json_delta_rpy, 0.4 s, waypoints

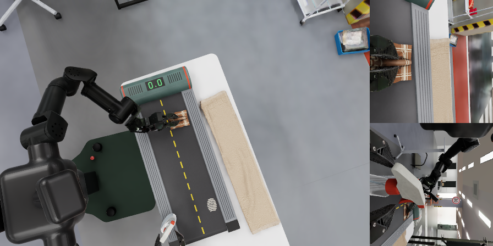R 336 -287 245, -2 100 -5, 100 2 0, 70. L 510 218 79, 81 -1 -58, 0 -100 1, 12. Camera 490 21 1477, 4 12 -99, 97 -25 1

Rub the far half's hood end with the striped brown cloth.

{"right": {"position": {"x": 0.1, "y": 0.0, "z": 0.0}}, "left": {"position": {"x": -4.4, "y": 68.0, "z": -1.4}, "rotation": {"roll": 0.7, "pitch": 0.5, "yaw": 2.3}, "grip": 0.00}}
